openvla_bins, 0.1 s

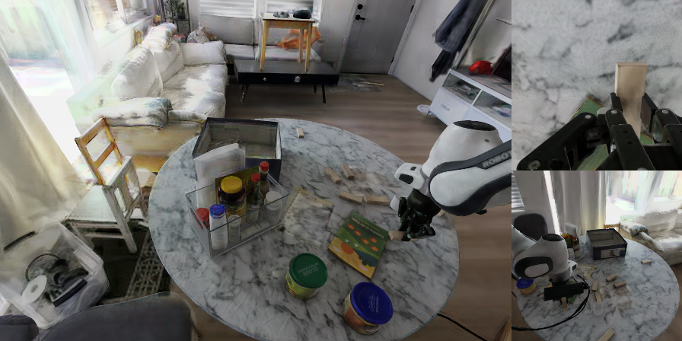R 423 181 706, -4 79 61, 0 61 -80, 24. Camera 609, 6 -77 -63

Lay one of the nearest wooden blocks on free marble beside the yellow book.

134 133 125 128 124 125 1
